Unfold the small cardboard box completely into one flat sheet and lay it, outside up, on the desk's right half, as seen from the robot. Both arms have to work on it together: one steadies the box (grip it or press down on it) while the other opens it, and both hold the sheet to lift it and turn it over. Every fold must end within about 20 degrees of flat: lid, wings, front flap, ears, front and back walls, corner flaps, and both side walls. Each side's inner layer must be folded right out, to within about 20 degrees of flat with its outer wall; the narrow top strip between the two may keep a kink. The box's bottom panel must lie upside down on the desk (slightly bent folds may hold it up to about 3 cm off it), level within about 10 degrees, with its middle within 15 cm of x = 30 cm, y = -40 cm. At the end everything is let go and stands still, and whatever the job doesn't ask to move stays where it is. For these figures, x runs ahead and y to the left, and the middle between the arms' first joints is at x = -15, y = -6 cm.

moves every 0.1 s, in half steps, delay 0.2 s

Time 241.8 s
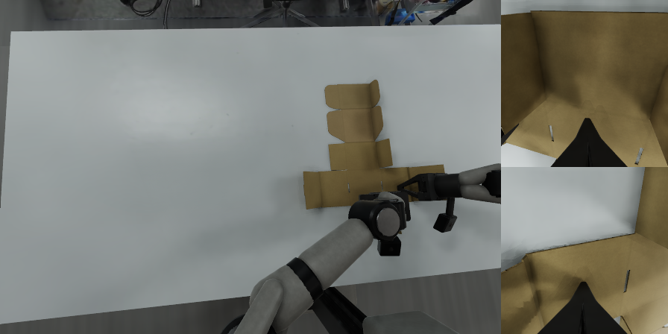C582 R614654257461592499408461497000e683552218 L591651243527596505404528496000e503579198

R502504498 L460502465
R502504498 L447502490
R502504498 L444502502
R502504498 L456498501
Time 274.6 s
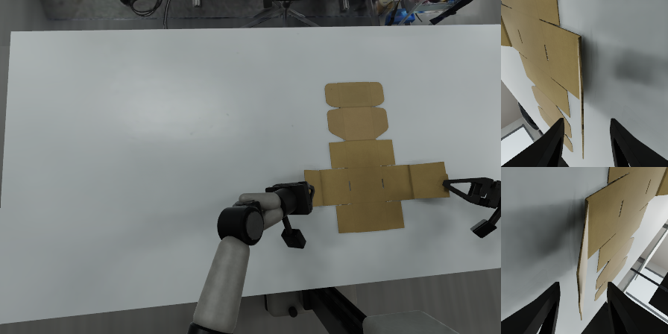C582 R637643260427561533435424497039e701554194 L544643256568568525430571496039e490570176

R495510508 L510508505e502524494
R495510510 L508508505
R495510510e504522498 L508508505
R497508510e504520496 L506508502
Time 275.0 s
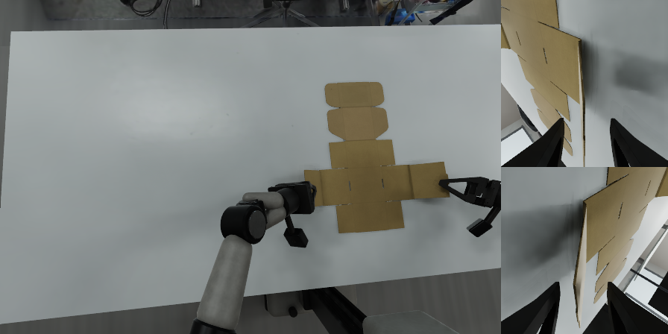C582 R636644261427561532435424497039e701556194 L546644257568568526430572496039e490573176

R496508496498498500495 L502506500502498502495
R503512490496498498495 L500504498500500502495
R504506498500500498494 L500504500500500500494e500508496
R504504500500500498494 L498502504500498500494
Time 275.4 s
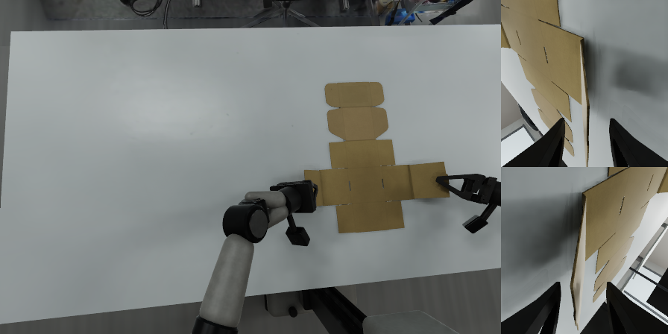C582 R635645263427560533435424496034e701559194 L547645256568568526430571496034e490575176

R504504498498500498494 L500502504500498500494
R502502500500500498494 L500502502500500500494
R502502502500500498494 L500498504502500500494
R502502502500500500494 L498500502502500500494
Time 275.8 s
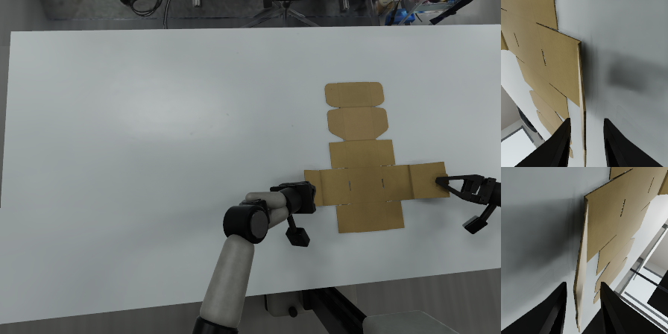C582 R635645262428560533435424496026e701559194 L547645256568568525430571496026e490575176

R500500502500500500494 L500500500500500500494
R500500500500500500494 L500500500500500500494
R500500500500500500494 L500498500500500500494
R500500500500500500494 L500500500500500500494
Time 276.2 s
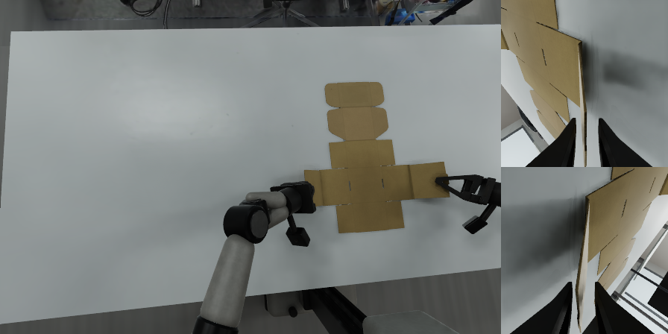C582 R635645262428561533435424496016e701559194 L547645256568568526430571496016e490575176

R500500500500500500495 L500500500500500500495
R500500500500500500495 L500498500500500500495
R500500500500500500495 L500500500500500500495
L500500500500500500495
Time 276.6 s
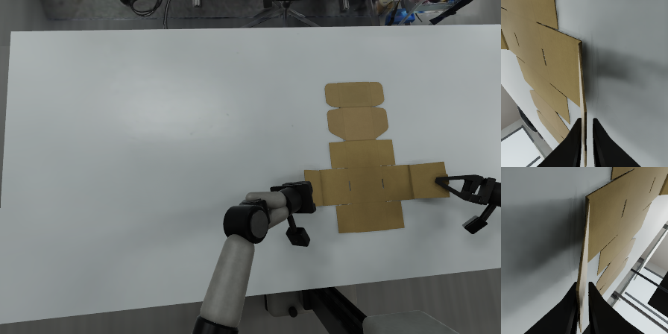C582 R635645262428561533435424496004e701559194 L547645256568568526430571496006e490575176

hold
hold
hold
hold
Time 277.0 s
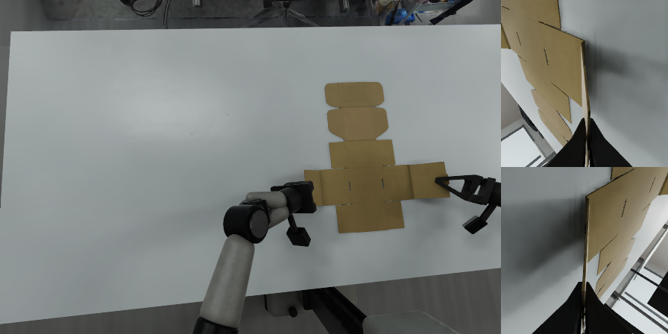C582 R635645262428560533435424496002e701558194 L548645257569568526431572496002e490575176

L500502500500500500507
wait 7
R502482502494500504500 L494484502494500496500
R506464506487500509500 L490466505489500489500
R511442511481502513500 L487442509483498481500
R517426521481504515500 L491426517481496477500
R517420521479504517500 L491422517479496477500
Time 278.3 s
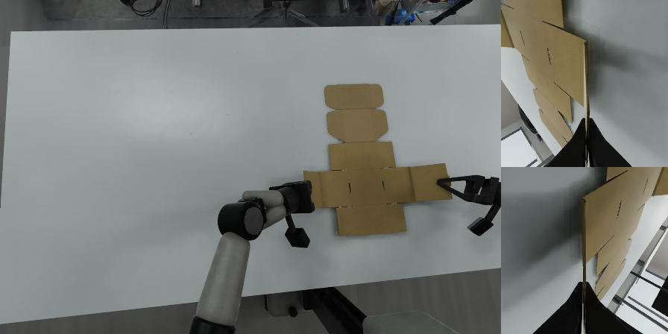C582 R635640261424559526440420504001e701557195 L547640256574564521436576490002e491574178

R517422521479504515500 L489424517479496477500
R515426517477506515500 L489426515479494477500
R513426517477506515500 L489426515479494477500
R515430513477508515500 L495426514479492477500
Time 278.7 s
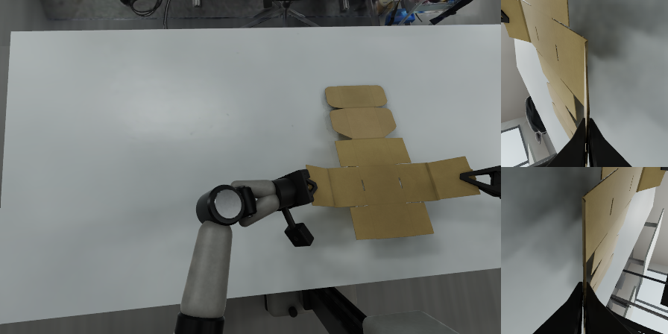C582 R636625264417552518451415519001e701552195 L545626258584553514451584475002e491570182

R517432513479508515500 L495426512479492479500
R519432509477510519500 L499426508479492479500
R520434507477512519500 L500428506481490479500
R520438503477514519500 L502430504481488479500
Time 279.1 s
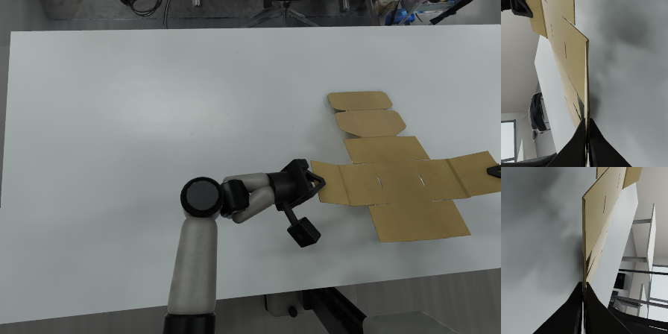C582 R638611265411544514463415537001e701548195 L545612259591540511468585458002e492563185

R518442501477514519500 L500432502479488479500
R518442501477514517500 L502434502479488479500
R518442501477514517500 L502436500479486481500
R518442501477516517500 L504438498479484481500
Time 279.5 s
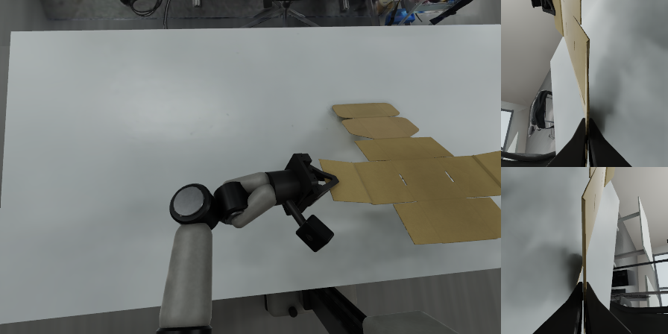C582 R640599265407534515479419555001e700543193 L547600259596527513485581443002e492555184

R518444497475516514500 L504440498479482483500
R526446496473516514500 L512442497475482482500
R532444494473516514500 L518442497473482482500
R541450493471516516500 L528444496471482484500
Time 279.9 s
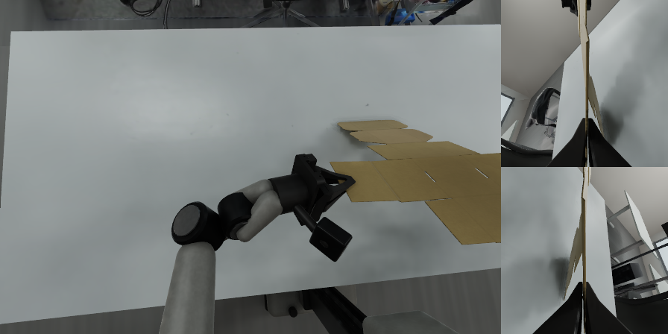C582 R644588265405526518494429570001e700538188 L549589258597515520503571430001e492547179

R545450493469516516500 L532450494471482486500
R547454491469518514500 L537454492471480486500
R545456491469518514500 L537454492469478486500
R545458489469520514500 L536456494469476486500
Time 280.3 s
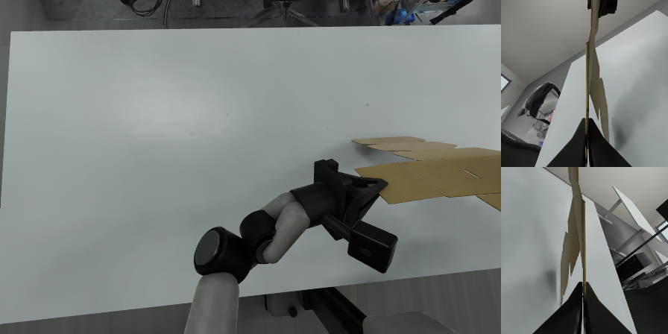C582 R651579263405520523509446584001e699531181 L557580256596510527518554418002e494537172

R541460489469520514500 L534458496471476488500
R537472490477516511500 L528470498477480490500
R530480496484510507500 L522480501482486493500
R526488498485508509500 L520486503484486493500
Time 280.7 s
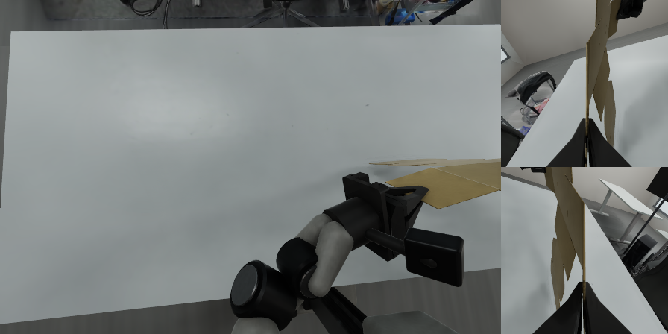C582 R659572261406517531524466591001e697525173 L566573253592509537532534412002e497529165

R524486498485508509500 L520488503484488493500
R526488498485508509500 L520490503484488495500
R528488500488508507500 L522490503484488495500
R528492498487510509500 L522492501484488495500
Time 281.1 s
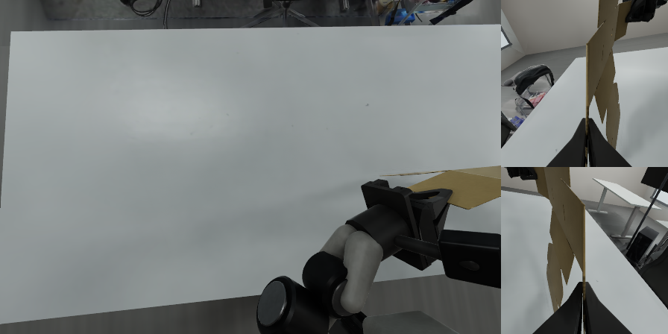C582 R664570260407515533529477593001e696523170 L571571253590509542539524411002e498527162

R528492498487508509500 L522492501484490495500
R528494498486508507500 L524494502484488495500
R530496500486510507500 L526494502484488495500
R532496500486510507500 L528494500484490495500
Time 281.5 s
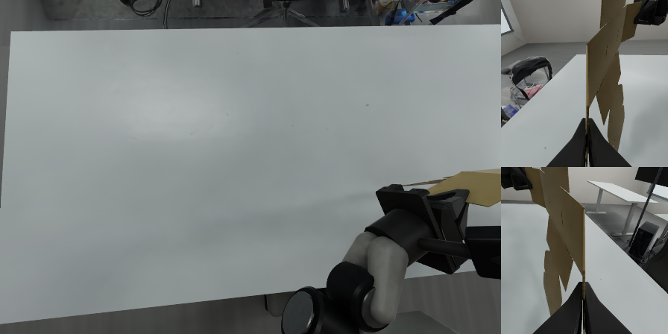C582 R668569260407513535534487593001e695521169 L576570253588512546545513412002e499526161

R530496500488510507500 L524494502484490497500
R532498500488510507500 L526494504484490497500
R534498498485510509500 L528494504484490495500
R536498500485510509500 L530496502482492495500
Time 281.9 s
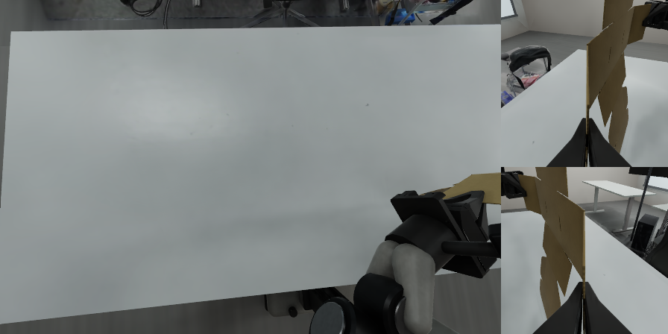C582 R673569259408512538538498592001e694520168 L581570253585516550550502414002e499526160

R528498500489508507500 L520496501488494497500
R526502500489508507500 L520498501488494497500
R528504500487508509500 L524504502482492497500
R536506500485510511500 L530506502480492497500
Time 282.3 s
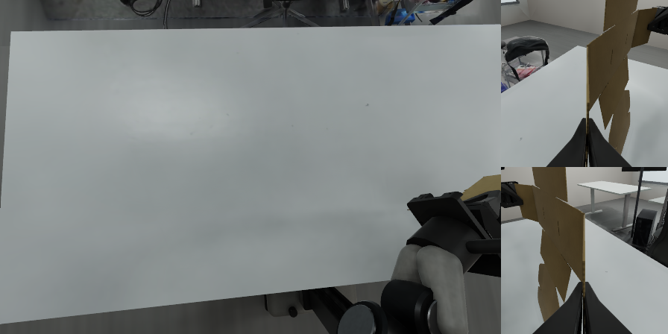C582 R677569259409511540541507591001e694520167 L586570253584518551553492416001e499527162

R526504502489508507500 L520502501488496497500
R524506502490508505500 L518504501488496497500e509492513
R526508500488508507500 L522508499484494497500e511490517
R532510500487510509500 L528504504486494499500
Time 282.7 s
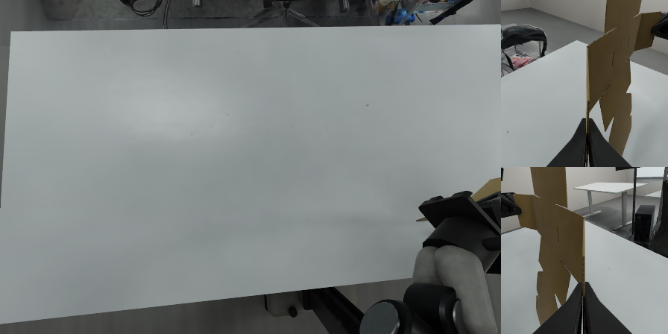C582 R681571259410509543544517588002e694520167 L590572252583522552556481419002e499527165

R524506502492508505500 L520500505490494499500
R522510501490508505500 L516512503486494499500
R524512502489508507500 L522516501484494499500
R530514502488510507500 L526516502482494499500e512490533
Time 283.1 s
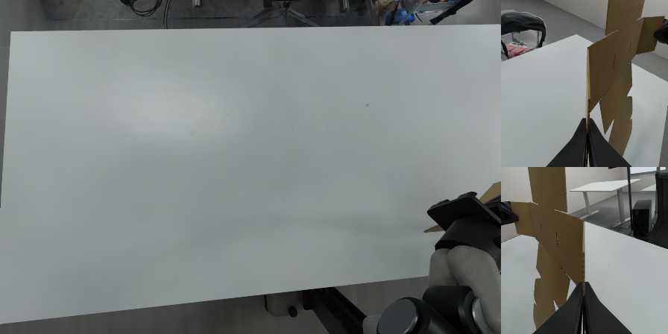C582 R686573259412509546547526585001e694520168 L595573252581526552558474423002e500527170

R526512504489510507500 L520516501484494499500e514486525
R522514503489510507500 L516512505488494499500
R522516505490508505500 L517512509488494499500
R524522506488508505500 L517518509484492499500
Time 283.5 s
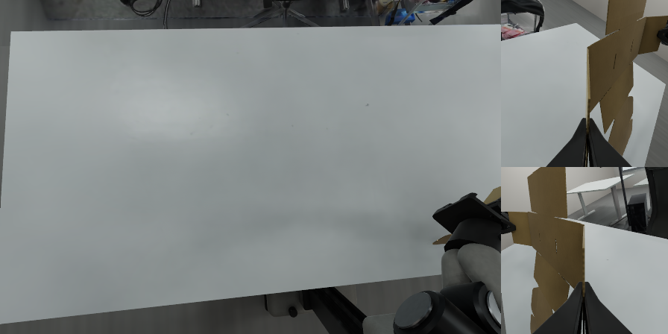C582 R690575259414509550550534580002e695521169 L600576252581531551559465427002e501526175

R524520506490510505500 L518518507486494499500
R515516513492508505500 L509524513486494499500e516490529
R507518520492506505500 L501526520484496499500e518486525
R504518528490506505500 L498520524486498499500
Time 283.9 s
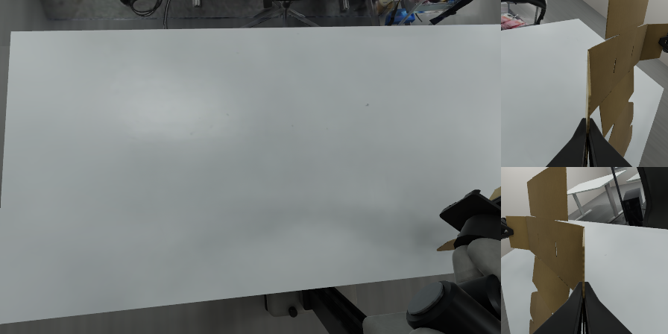C582 R694580259416510553552542575002e695522170 L603580253579534550561458433002e503527181

R506516528490506503500 L500516524488498499500
R506518524492506503500 L501520520488498499500
R507522522492506503500 L501526518486498499500
R506522524492506503500 L501526518486498497500
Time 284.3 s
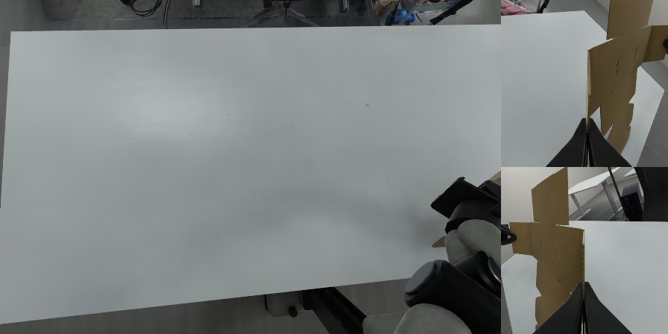C582 R694583263416511554552548571001e697524173 L603583258579538549562453437002e505526186

R506520526492508501500 L501526520486498497500
R506520526490508501500 L499528520486498497500e510502525
R506520524490506503500 L501528520486498499500e512502525
R507514518494504502500 L499518512490498499500
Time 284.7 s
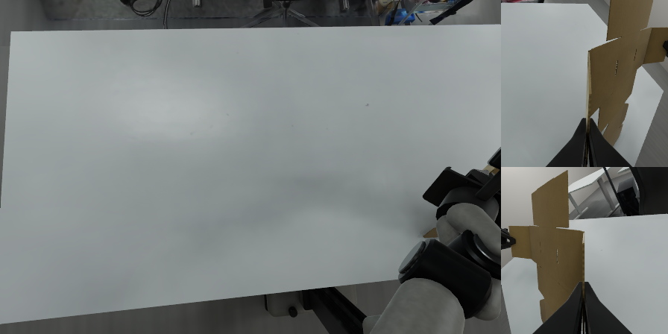C582 R694588267418513555553553566001e698527176 L603588262579540546561447442002e506528191

R507516518496506502500 L501516512490498499500
R507518520494506502500 L501522514488498499500
R506522524492506501500 L499528518486498499500
R506524524492506501500 L499530516486498499500
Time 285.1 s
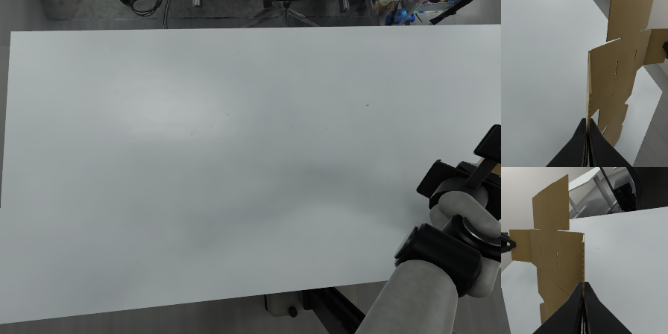C582 R694591270418514556553557563001e699529179 L604591265579543545562443446002e507529195

R504524524492506501500 L501528516486498499500
R507520520492506501500 L501526514488498497500
R507520520492506501500 L501524514488498497500
R507522520494506502500 L501526516488498499500
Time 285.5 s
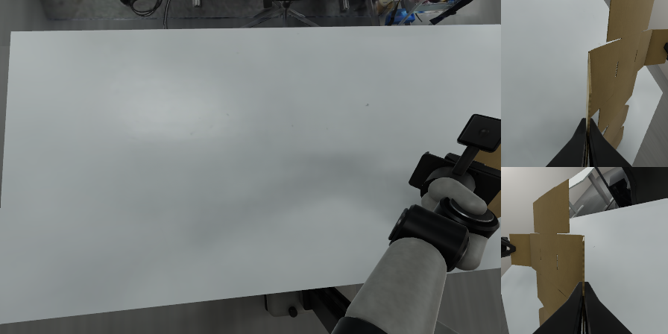C582 R694596274420516557554561558001e700533181 L604596268579546542562439450002e508532199

R505524522492506501500 L499528518488498499500e499530520
R507524522492506501500 L499528516488498499500e497534520
R503522522494506502500 L499532514486498499500
R501526522492506501500 L497534516486498501500
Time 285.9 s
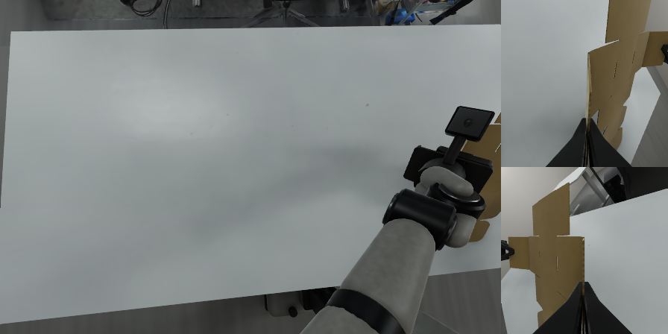C582 R695600277421518558554565553001e701536184 L604600272580546539560435454002e509536203

R503514514494504500500 L499524508490498499500
R505512516496504500500 L500520506492498499500
R505520516494504500500 L501524508490498499500
R505524520492504499500 L499530514486498499500e501532518
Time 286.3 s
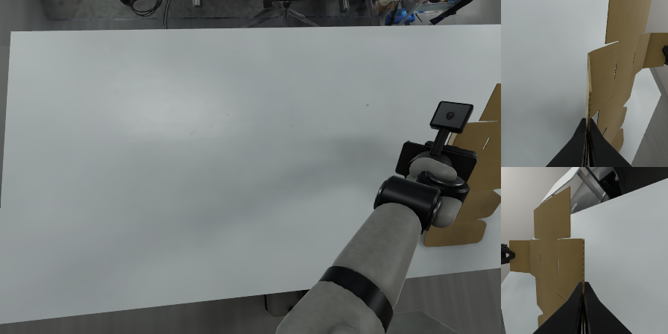C582 R695605279422520559555568549001e701539187 L604605274579549537561433458002e509540206

R505528518490504499500 L499532512484498499500e501538518
R503526518490504499500 L497536512486498499500
R503524516490504499500 L497532510488498501500
R503524514490504499500 L497530508486498499500
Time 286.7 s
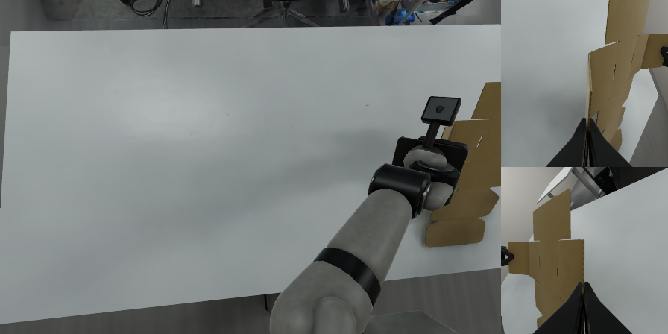C582 R695610283423524559555571544001e701542189 L604609277579551534561429464002e510544209

R505524516490502497500 L499528508486500499500
R505526514490502497500 L499532508486500499500
R505528514490502497500 L500532506486500499500e503538512
R503530512488502499500 L500532506484500499500e503542512
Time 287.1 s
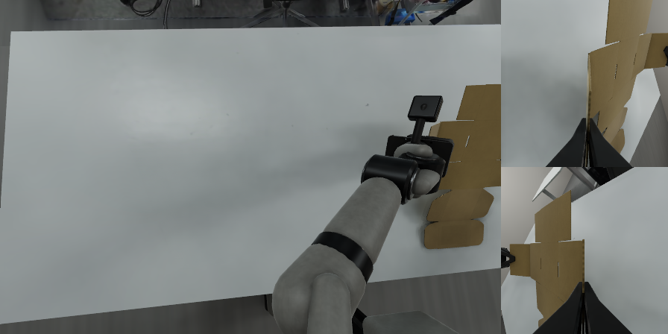C582 R695615285423528557556574538001e701545192 L604615279579554530561427469002e512549212

R499524512490502499500 L498530506488498499500
R499526510490502499500 L495532508488498501500
R503526512490502497500 L498530506488500501500
R505528514490502497500 L499530508486498499500
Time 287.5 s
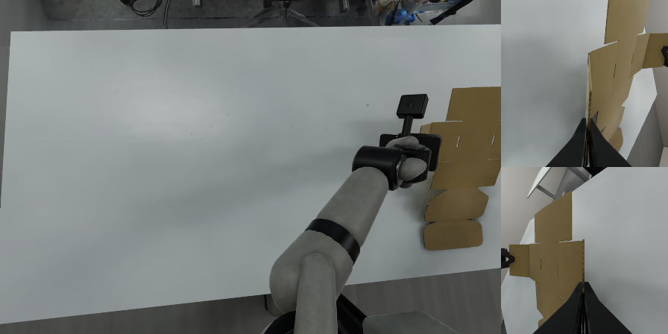C582 R694620286423532555556576533001e701549195 L604620280580555526560424475002e513554214

R503528512488502497500 L502530506486498499500e509534511
R501528512488502499500 L500532506486500499500e509536511
R501526512490500499500 L498532506488500499500
R501526512490500497500 L496532506488500501500
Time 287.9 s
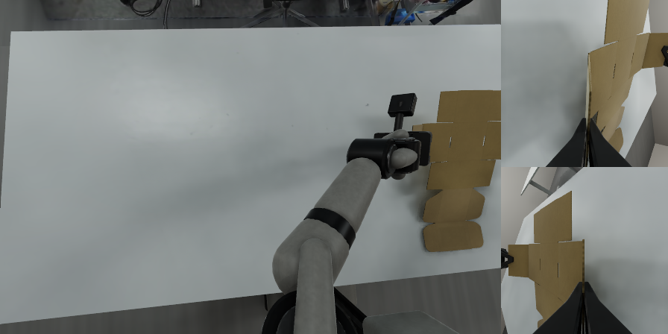C582 R695625288424537553557578526001e700553199 L604626282580556521559422482002e515559217

R501526512490502497500 L500530506488500501500
R501526512490502499500 L499530508488498499500
R503528512490502499500 L499530508488500499500e513532509
R501526512490502499500 L500528506488500499500e513534509
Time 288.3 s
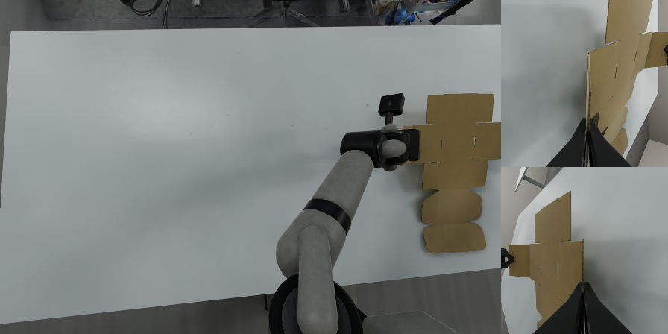C582 R695631290424542550557579521001e698558203 L604632284580558517560421487002e518564219

R499524510492500499500 L500530506488500499500
R500516506494500500500 L498524502492500501500
R499512510496500500500 L498518504494500502500
R499514510494500500500 L498516506494500500500
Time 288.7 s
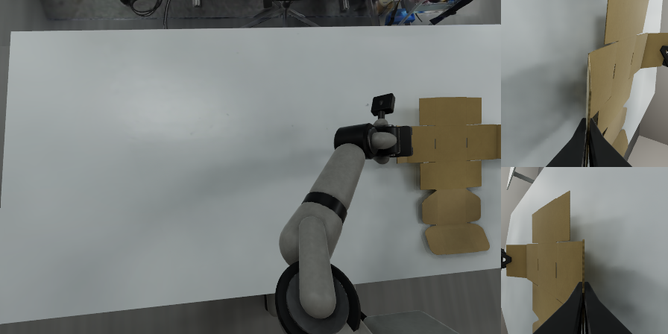C582 R695637291425546547558580515001e696563207 L604637285581558513559420492002e521569221

R501516508494502500500 L495520508492498499500
R499512508494500500500 L496518504492498499500
R499510508e482506523 L498514504494500500500
R501508508496502500500 L500512506494500500500
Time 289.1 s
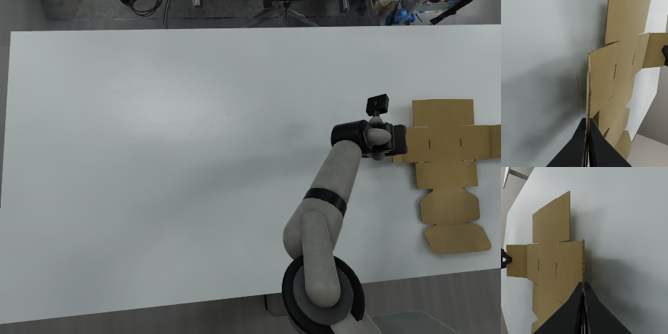C582 R695641292425548545558581512001e694565210 L604640286580559511559420496002e524571222

R500508506 L498512506e508520503
R500506506496500500500 L500510504496500500500e506520500
R500506506 L498512502
R500508506496500500500 L494514502496498502500
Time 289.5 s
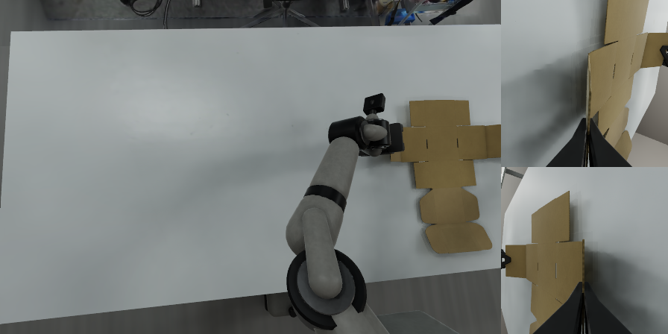C582 R695643293425549544558581509001e691567214 L604642287581557509558418498002e526573223

R498504504 L496508502
R498502504 L496508504496500502500
R500504504496500500500 L498508504496500502500
R502506504 L496510504496500500500
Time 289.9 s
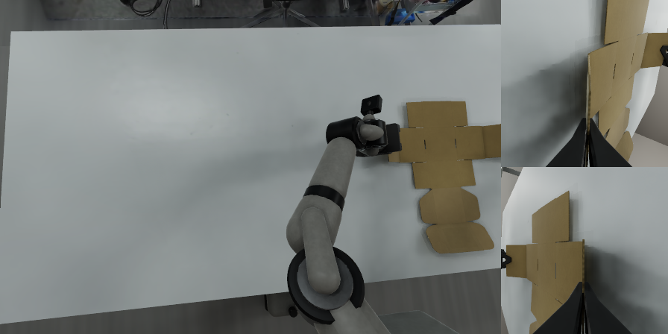C582 R695644293425550543558581508001e689568216 L604644287581558508558419500002e527575224

R500508506496502500500 L498510504496500500500
R500508504 L496512504494498502500
R500510504496500500500 L498510502
R500510502 L498510502496500500500
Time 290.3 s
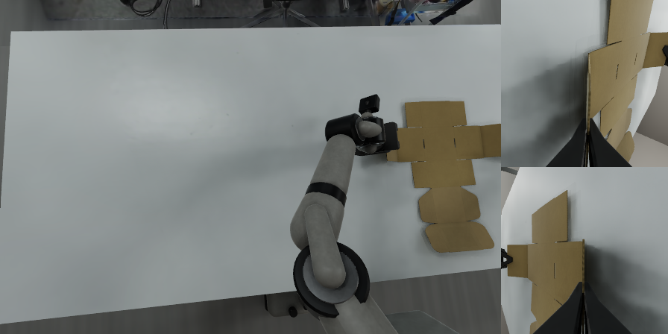C582 R695645294425551542558581506001e687570218 L604646288581559507559419502002e529576225

R498510500 L496510500
R498508498 L494508500
R498508498 L496506498
R498508498 L496506498
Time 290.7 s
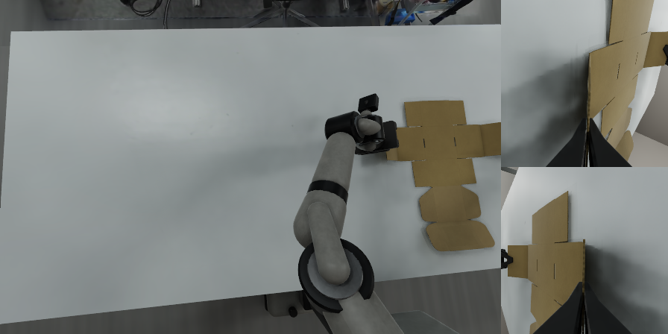C582 R695645295425551541559581506001e686571220 L604646288581558506558419502002e531576225

R498508498 L496506498
R498508496 L496506500
R496506498 L496504500
R498506498 L496506498
